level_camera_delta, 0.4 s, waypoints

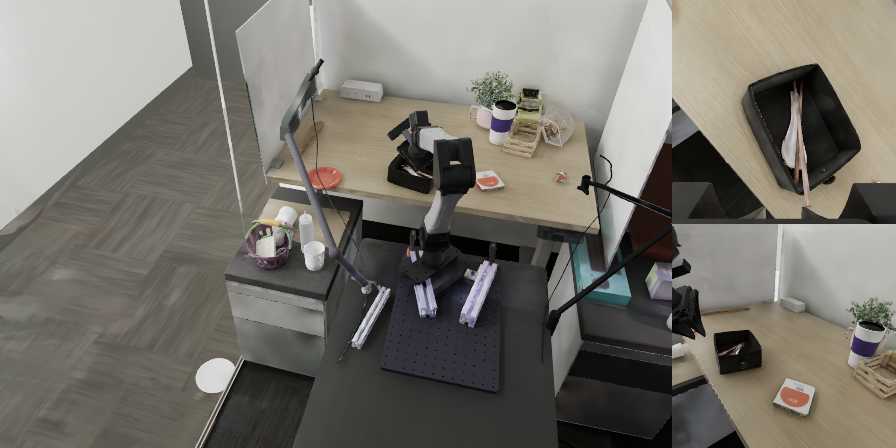R 270 999 1433, -4 75 66, 79 -38 48, 31. Camera 1354, -1 66 76, 100 1 0

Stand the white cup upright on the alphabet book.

R372522514497550543501
